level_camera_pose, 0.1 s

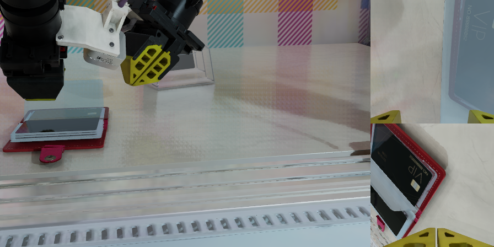R -68 133 627, -51 77 -40, 62 64 45, 0. L -175 121 598, -13 73 67, 8 68 -73, 43. Camera 180, 0 30 95, 100 1 0
R483533407449577460562564545000 L456530399487573567508568427043

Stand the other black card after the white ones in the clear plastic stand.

R483534407449576460562564545000 L459529397489575565508566425037
